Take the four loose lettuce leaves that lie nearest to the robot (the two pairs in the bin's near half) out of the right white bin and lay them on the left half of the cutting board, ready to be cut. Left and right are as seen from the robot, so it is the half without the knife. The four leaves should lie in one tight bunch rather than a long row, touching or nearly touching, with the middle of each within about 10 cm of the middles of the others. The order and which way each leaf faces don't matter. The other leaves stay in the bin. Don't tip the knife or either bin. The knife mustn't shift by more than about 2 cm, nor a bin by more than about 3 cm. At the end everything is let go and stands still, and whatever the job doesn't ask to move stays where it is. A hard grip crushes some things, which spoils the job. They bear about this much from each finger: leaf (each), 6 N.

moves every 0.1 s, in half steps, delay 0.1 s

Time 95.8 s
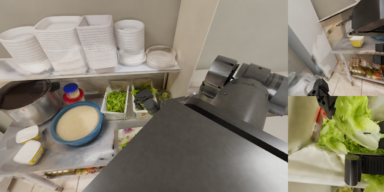C547 R499705419508600495488496401061e566622350 L355676228417550525534511593129e414628161 E452548

R500500500500500500493
R500500500500500500495
hold
R500500500500500500496
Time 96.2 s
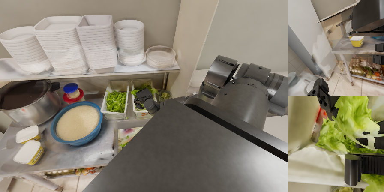C547 R499705419508600495488496401053e566622350 L355676228417550525534511593129e414628161 E452548

hold
R500500500500500500507
R500500500500500500506
hold
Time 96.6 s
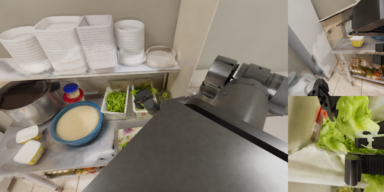C547 R499705419508600495488496401048e566622350 L355676228417550525534511593129e414628161 E452548

hold
hold
R500490500
R500480500
R500476500
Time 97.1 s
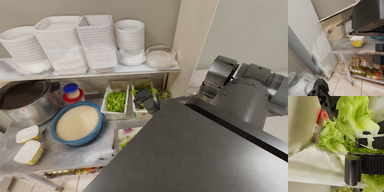C547 R497703418508600495489496401048e568621351 L355676228417550525534511593129e414628161 E452548

R502474500
R502472500
R500472500
R500472500
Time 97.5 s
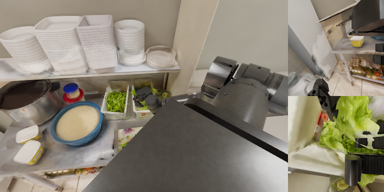C547 R498697418508600495489496401048e571620352 L355676228417550525534511593129e414628161 E452548

R500482500
R502482498
R502476494
R500472494
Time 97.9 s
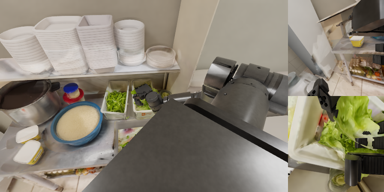C547 R498692418508600495488496401048e574619354 L355676228417550525534511593129e414628161 E452548

R500472494
R502476494
R503480488
R503480482
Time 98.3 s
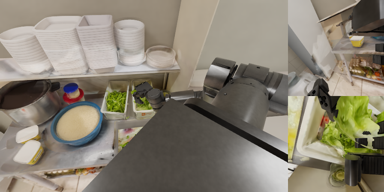C547 R498687416508600495488496401048e577618355 L355676228417550525534511593129e414628161 E452548

R503480482
R503480482
R503484486
R503482490
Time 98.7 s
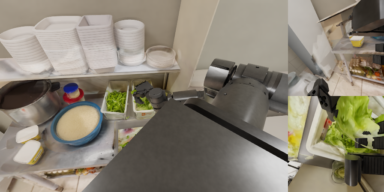C547 R499683412507600495488496401048e579617355 L355676228417550525534511593129e414628161 E452548

R503476490
R501474490
R500484494
R500494498
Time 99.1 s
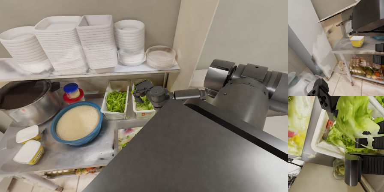C547 R499678411507600495488496401048e581617355 L355676228417550525534511593129e414628161 E452548

hold
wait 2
R493504478496500500500e495508490
R476510419484502499500e480526469
R455512352470504496500e461544444
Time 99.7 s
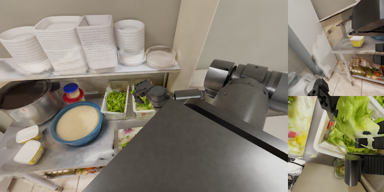C547 R497679404509599491487492401048e578619351 L355676228417550525534511593129e414628161 E452548

R446504307460502496500e446550425
R446488295454496496500e442546419
R459474328460492498500e449532431
R476480389474494499500e466518456
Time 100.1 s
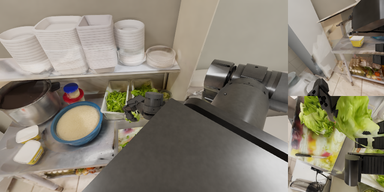C547 R487677363513591462489463408048e570627339 L355676228417550525534511593129e414628161 E452548

R490490455490498499500e485506481
R498498492
hold
hold
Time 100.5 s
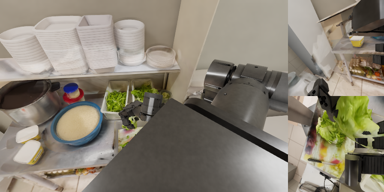C547 R486676357514590458490459409049e566629334 L355676228417550525534511593129e414628161 E452548

hold
R496510500e496500500
R490534497e492500498
R484562493500502500500e488502495
R481586489e484502493
R485598483e480502491
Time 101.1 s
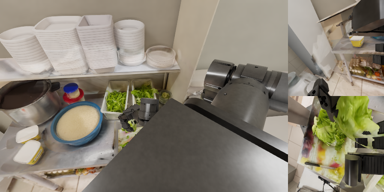C547 R483688356513590458489459410049e565629333 L355676228417550525534511593129e414628161 E452548

R491600480e480502491
R499590478e482502491
R503574480e486502493
R505546488500496498500e492500496
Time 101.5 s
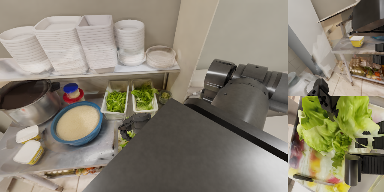C547 R482708352514590458489459410049e562630332 L355676228417550525534511593129e414628161 E452548

R502514496e498500500
hold
hold
hold
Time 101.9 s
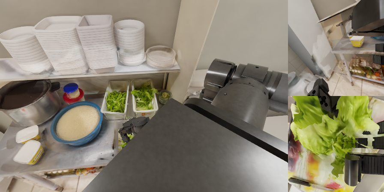C547 R482710351515589458490459409049e561630332 L355676228417550525534511593129e414628161 E452548

hold
R500500502500500500522
R500498504500500500522
R500494506500500500508
R498490504
R498484504
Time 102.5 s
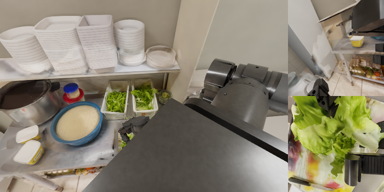C547 R482708351515589458490459409064e561630332 L355676228417550525534511593129e414628161 E452548

R500478504
R500474502
R500474500
R500472500
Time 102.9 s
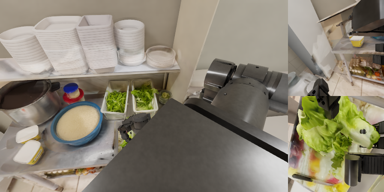C547 R482703352514590458490459409064e562629334 L355676228417550525534511593129e414628161 E452548

R500474500
R500474500
R500474500
R500474500
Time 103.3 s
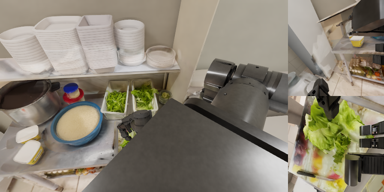C547 R482697352514589458490459409064e563629335 L355676228417550525534511593129e414628161 E452548

R500472500
R500472500
R500474500
R500474500
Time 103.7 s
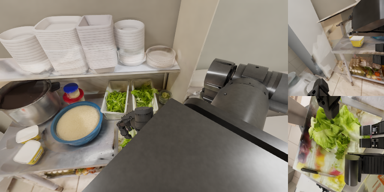C547 R482691352514589458490459409064e563629336 L355676228417550525534511593129e414628161 E452548

R500472500
R500476500
R500476500
R500474500
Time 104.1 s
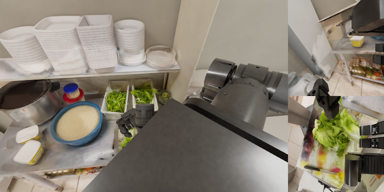C547 R482686352515589458490459409064e563628337 L355676228417550525534511593129e414628161 E452548

R500472500
R500472500
R500472500
R500474500
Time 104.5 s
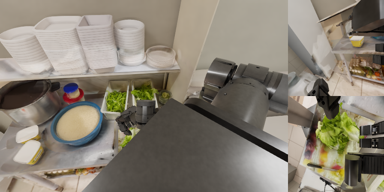C547 R482680352514589458490459409064e562628338 L355676228417550525534511593129e414628161 E452548

R500488500
hold
hold
hold
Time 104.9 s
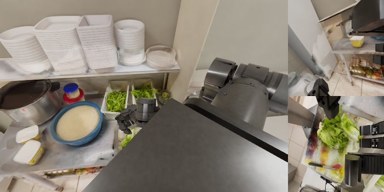C547 R482678352514589458490459409064e562628338 L355676228417550525534511593129e414628161 E452548

hold
hold
hold
hold
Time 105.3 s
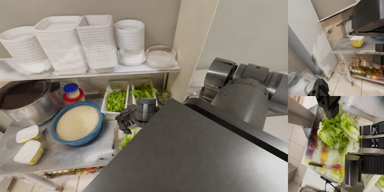C547 R482678352514589458490459409064e562628338 L355676228417550525534511593129e414628161 E452548

hold
hold
hold
hold
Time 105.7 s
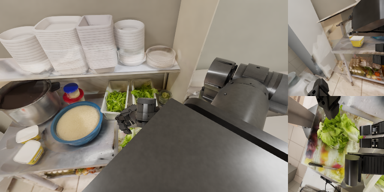C547 R482678352514589458490459409064e562628338 L355676228417550525534511593129e414628161 E452548

hold
hold
hold
hold
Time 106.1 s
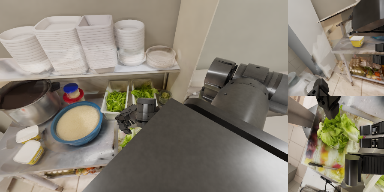C547 R482678352514589458490459409064e562628338 L355676228417550525534511593129e414628161 E452548

done
